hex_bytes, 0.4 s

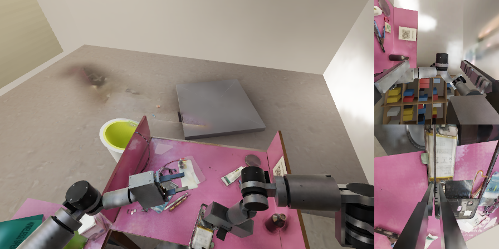R 101 769 180, -26 96 3, -90 -26 34, 3. L -21 550 259, 97 -11 20, -13 -99 7, 78. Base. Camera 847, -1 73 68, 100 1 0

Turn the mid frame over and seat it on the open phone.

84C7D18969617CA807FFF800800800800800800000800800800
